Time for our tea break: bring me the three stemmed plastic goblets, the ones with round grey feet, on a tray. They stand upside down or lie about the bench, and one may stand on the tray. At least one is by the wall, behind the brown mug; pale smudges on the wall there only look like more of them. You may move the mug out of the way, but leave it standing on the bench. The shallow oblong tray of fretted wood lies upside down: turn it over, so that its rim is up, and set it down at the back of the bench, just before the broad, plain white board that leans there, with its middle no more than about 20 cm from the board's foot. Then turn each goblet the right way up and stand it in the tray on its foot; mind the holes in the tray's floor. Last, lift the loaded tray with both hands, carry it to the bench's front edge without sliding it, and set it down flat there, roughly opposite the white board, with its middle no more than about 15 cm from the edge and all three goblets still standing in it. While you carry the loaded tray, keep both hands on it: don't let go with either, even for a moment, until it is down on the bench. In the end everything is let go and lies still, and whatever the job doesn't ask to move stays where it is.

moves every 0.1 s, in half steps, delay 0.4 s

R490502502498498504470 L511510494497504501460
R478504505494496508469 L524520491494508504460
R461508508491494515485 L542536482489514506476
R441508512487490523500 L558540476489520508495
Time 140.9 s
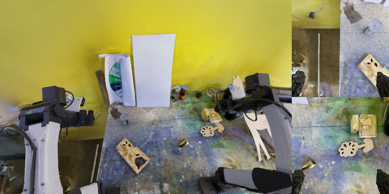C547 R600630344495588547600502507094 L424628331497587549600499508094

R431502510486490529500 L560538471491518509500
R427498505485490533500 L557536472491518509500
R423498504484490534500 L557538474491516509500
R420500502481490535500 L556542475491516509500
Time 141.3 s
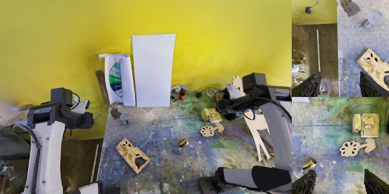C547 R598631346492589544600504509064 L428634329499591542600500501051

R433498497486492529500 L540530481495510506500
R434498495484492530500 L538526480495508506500
R429498495483492532500 L544530481495510506500
R422500501481490535500 L557542474490516507500
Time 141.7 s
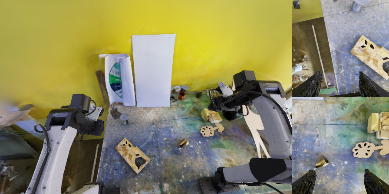C547 R589633349480590538598516514064 L439643325501594533599503486050

R435498498484490530500 L541530479493510506500
R433496497484490530500 L540530481495508506500
R429492495483490532500 L546536482492510507500
R419494498481488535500 L558550476488516507500
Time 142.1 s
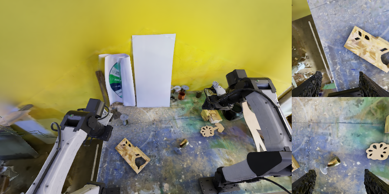C547 R581634351469590531595527516064 L448650321501597526597505476050

R434494495482492529500 L541538484490510507500
R434494495481492531500 L541540484488510507500
R431492496480492533500 L546542482488510507500
R421492498479488535500 L558554476485516508500
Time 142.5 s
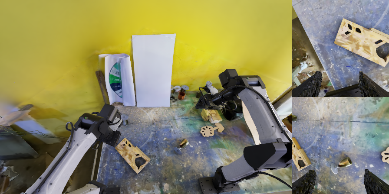C547 R573636353458588524590539519064 L457657317500598520594507466050

R434492495481490531500 L542544480488510507500
R434492495481490531500 L542542482488510507500
R431488496482492534500 L547544480488512507500
R422488501481490535500 L557554472482516509500
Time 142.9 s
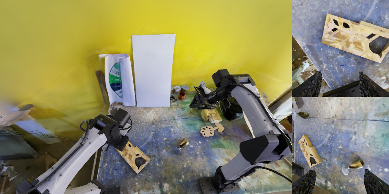C547 R565638354448584516585549519064 L465664314499599513589507456050

R434488500483490532500 L544544477486512507500
R433486506485490533500 L544542477486512507500
R430486507484490534500 L548544474484514506500
R421486509483490536500 L560554466479518508500
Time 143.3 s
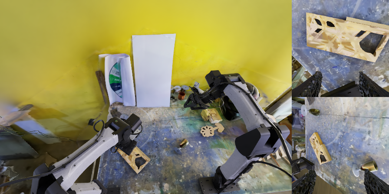C547 R557639355439579507578560518064 L473672311496600507584507447050

R433486506486492531500 L547544471482512505500
R433484506485492533500 L550540473483512503500
R428482508483490536500 L556538471483514503500
R420484511481488540500 L564544468480518506500
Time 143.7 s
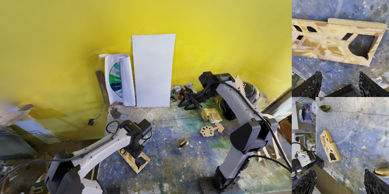C547 R549641357430572498570569517064 L481679309491600501578508438050

R416490509479488539500 L558534474483514503500
R422488505480490537500 L546518482487510500500
R432482503484492534500 L533506487489506499500
R446476501488494530500 L526502488492504498500
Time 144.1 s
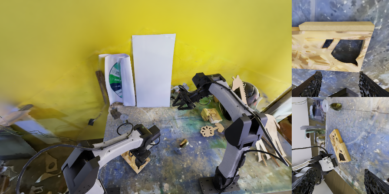C547 R540642359423563491562577515064 L488688304486599494572506430050

R453478500491496524500 L517498488492502498500
R459482498491496520500 L510494487494502499500
R461486495491496515500 L507494490493502501500
R463492494489496515500 L507494490493502501500
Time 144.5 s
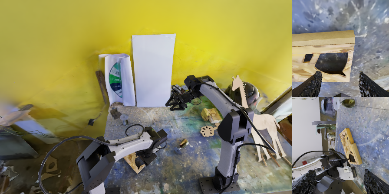C547 R531644360417553482552585511064 L495693303484598490568503426050

R468496494490498513500 L507492490493502501500
R474496494490498513500 L507492490493502501500
R475500493488498512500 L502492490493502501500
R474498490490498511500 L495496487494502504500
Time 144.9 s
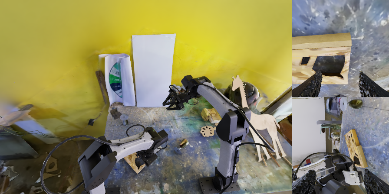C547 R527644360415549481548587512064 L496694302485598490567503426050

R475498488489498510500 L490498489495500506500
R480494486490496511500 L491498491496500505500
R485488489490496511500 L494498495
R488486488491498509500 L496498498
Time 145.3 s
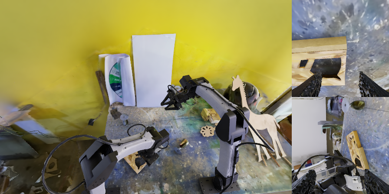C547 R524644361414548482547588512064 L498693302487598489567501426050

R488488488491498509500
R488488488491498509500
R490490489493496510500
R493492492495498506500
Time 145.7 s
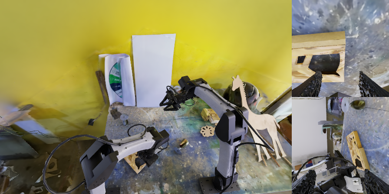C547 R523645361414548481546588511064 L497693301484598487567500426050

R496496494
hold
hold
hold
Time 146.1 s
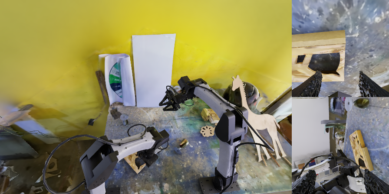C547 R522644360413544480543590509064 L496693301484598486567500426050

hold
hold
L500504500
L500510500
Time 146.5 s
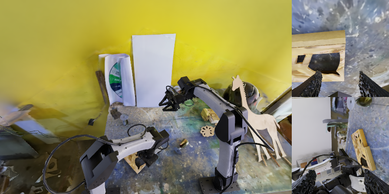C547 R521644359412543479542590508064 L496693301484598486567500426050

L497522496
L496534494
L494538493
L496538494500502500500
L500530496
L502524496
L498522495
L498520495
L496520494
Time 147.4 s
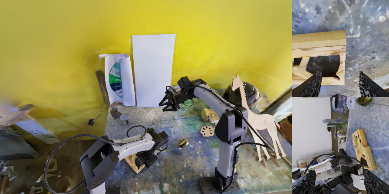C547 R521644359412543478542590508064 L496696300484598486567500426050

L496520494
L496522494
L499520497
L499528497
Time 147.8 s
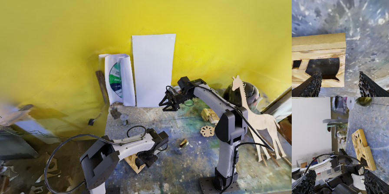C547 R521644359412543478542590508064 L496696300485598487567500426050

L497536496
L497534496
L501528498
L504514502
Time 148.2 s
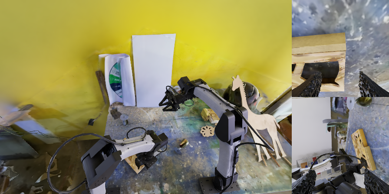C547 R521644359412543478542590508064 L495699299484598486567500425050

L504506502
L502502501
L500502500
hold
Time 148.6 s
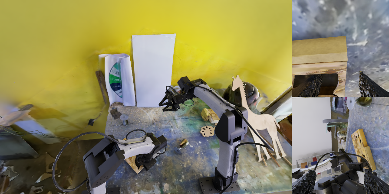C547 R521644359412543478542590508064 L494704299484598486566500425050

hold
L500500500500500500460
L499500502500500500460
L499500502500500500470
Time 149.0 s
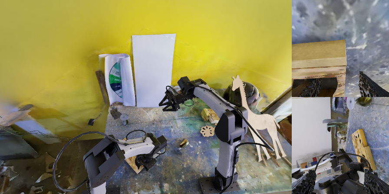C547 R521644359412543479542590508064 L495705299484598486566500425050

L499500502500500500488
L500500500500500500489
L500498500500500500490
L499500502
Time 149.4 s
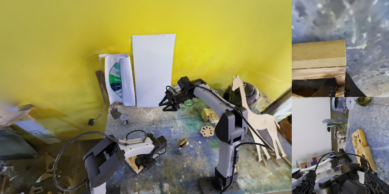C547 R521644359412543479543590508064 L495705299484598486566500425011

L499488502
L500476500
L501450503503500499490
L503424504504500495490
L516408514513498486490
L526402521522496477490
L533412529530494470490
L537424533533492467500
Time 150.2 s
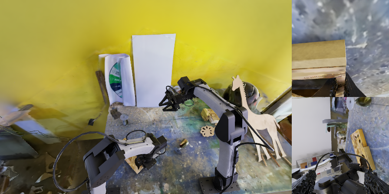C547 R521644359412543479543590508064 L494704299484598486566500425011

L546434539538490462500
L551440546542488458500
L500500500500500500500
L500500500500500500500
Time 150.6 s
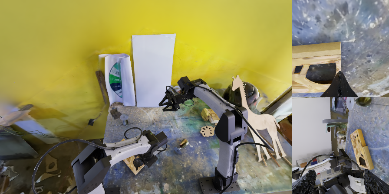C547 R521644359412543479543590508064 L498693301495600494566499425000

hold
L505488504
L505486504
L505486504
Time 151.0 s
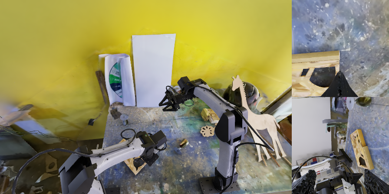C547 R521644359412543479543590508064 L502689303505600504567499426000

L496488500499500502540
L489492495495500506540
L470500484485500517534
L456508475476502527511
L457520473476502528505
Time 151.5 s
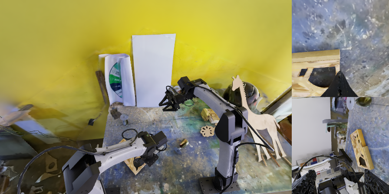C547 R521644359412543479543590508064 L501690303504600503567500426008

L463526476477502525500
L476522486484500515500
L484520492489498508500
L489512495493498506500
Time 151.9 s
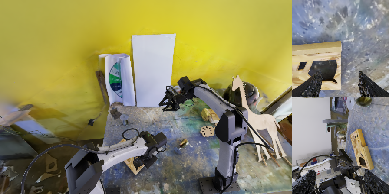C547 R521644359412543479543590508064 L497692300495600497566501425050

L489508495494498504500
L491506496494498504500
L491506496495498502500
L491504496495498502500
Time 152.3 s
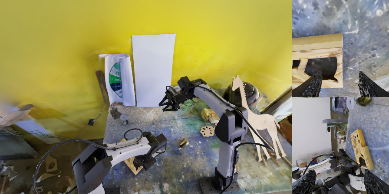C547 R521644359412543479543590508064 L494696298488599491565501424050

L491504496495498502500
L493508497
L495510497
L497518496
L500522500
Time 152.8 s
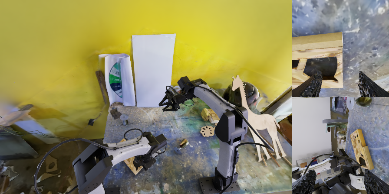C547 R521644359412543479543590508064 L494696298487599490565501424050

L502520501
L506520505
L508518506
L508520506
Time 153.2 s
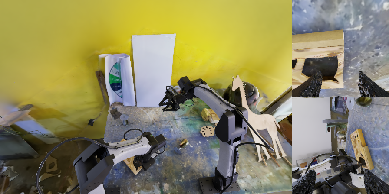C547 R521644359412543479543590508064 L493698297486598488565500424050

L506516505
L508514506
L508514506
L508510506
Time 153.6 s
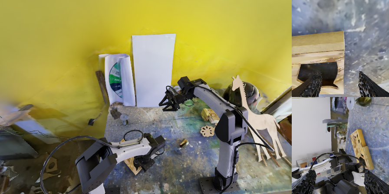C547 R521644359412543479543590508064 L492701297485598487565500424050

L506506505
L506504505
L505502504
L505502504
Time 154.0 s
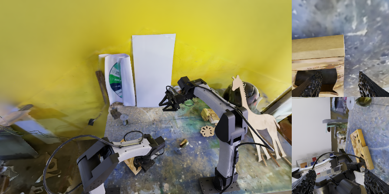C547 R521644359412543479543590508064 L492703297485598487565500424050

L503502504
L504500502500500500460
L502500501500500500460
L502500501500500500470
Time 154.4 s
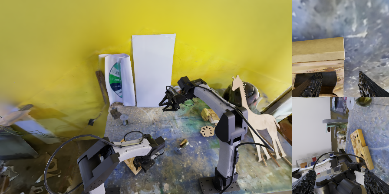C547 R521644359412543479543590508064 L493703297486598488565500424050

L502498501500500500489
L502498501500500500491
L502500501500500500491
L502498501500500500491
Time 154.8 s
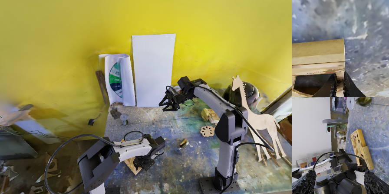C547 R521644359412543479543590508064 L493704298486598488565500424010

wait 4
L502500501500500500514
L502500501500500500511
L502498501500500500508
L502496501
L504496502
L502496501
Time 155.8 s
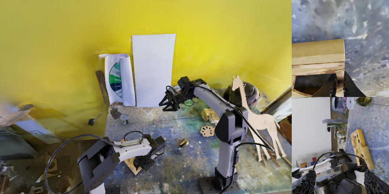C547 R521644359412543479543590508064 L493704298486598488565500424016

L502496501
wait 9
L500502500
L498504499
L498508499
L496510498
L496510498
L496510498
L496510498
L496510498
L495510497500500500480
L495506497500500500480
L498504499500500500490
L498504499500500500490
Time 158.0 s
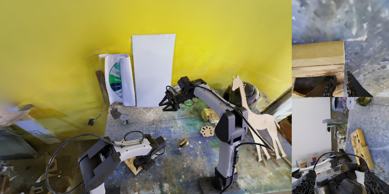C547 R521644359412543479543590508064 L493704298486598488565500424020

L498504499500500500490
L498492499
L498482499
L500456500503500499490
L502430501
L511414510511498490490
L522410519517496482490
L530422525525494474490
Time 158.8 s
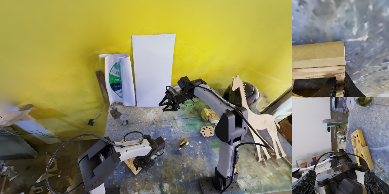C547 R521644359412543479543590508064 L493704298487598488565500424010

L537432533531492471490
L547438542536490466490
L553444547540488461490
L554448550542488462490
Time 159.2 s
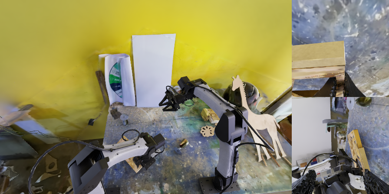C547 R521644359412543479543590508064 L495695299495600494565499424010

L558448551543488460490
L564444557546488458490
L567438560548486454490
L569434561549486452490
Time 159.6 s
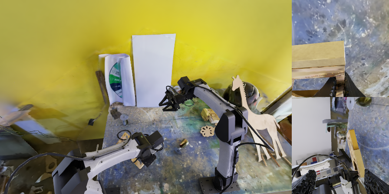C547 R521644359412543479543590508064 L500687303512599507568497426010

L571428564551486449490
L573422565551486447490
L575416566551486447490
L577408567553486443490
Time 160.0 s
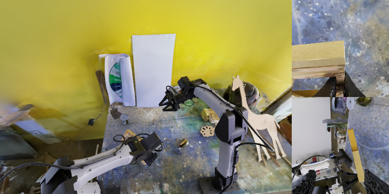C547 R521644359412543479543590508064 L506682308528593525570498428010

L577402567554486441490
L575396566555484440490
L576388564554484437490
L576382564554484437490
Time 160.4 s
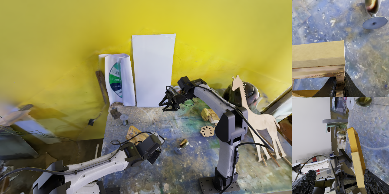C547 R521644359412543479543590508064 L513678314543580542572498430010

L574384563554486437490
L572390563553486439490
L568394558555486440490
L566386553555486440490
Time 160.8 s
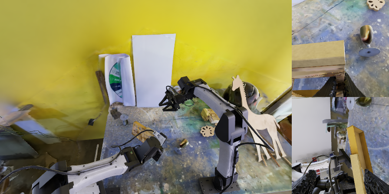C547 R521644359412543479543590508064 L520672320555561557574497432010

L560378550557488436490
L555374548557488436490
L548374543554488437490
L537380535546488444490
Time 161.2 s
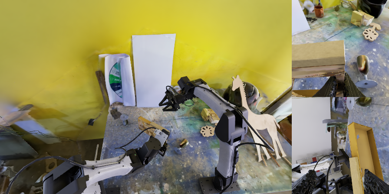C547 R521644359412543479543590508064 L529666328563537569576494435010

L529378527542490449490
L520382518534492456490
L514400513526492464490
L509420509519494474490
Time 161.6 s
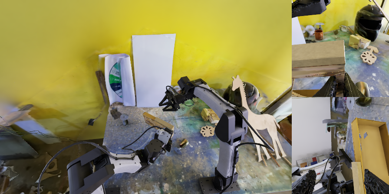C547 R521644359412543479543590508064 L536662334565512575576492435010

L510436507515494478490
L510442507514496480490
L511444505513496482490
L507452503510496483490
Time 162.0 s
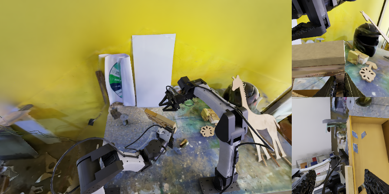C547 R521644359412543479543590508064 L538655336564497577576490436010

L504466500508498488490
L501482498503498493490
L500496500
hold
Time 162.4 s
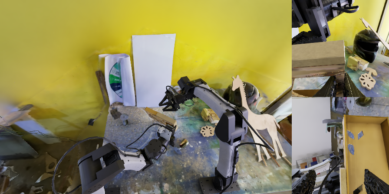C547 R521644359412543479543590508064 L539650337563491577576488437010

hold
hold
hold
hold
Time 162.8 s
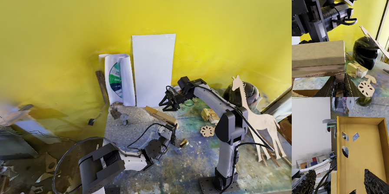C547 R521644359412543479543590508064 L540647337561486578577487437010

R494502499
R487504499
R471512495499498502500
R461518493
R465514495
R468510498
R475502502504500502500
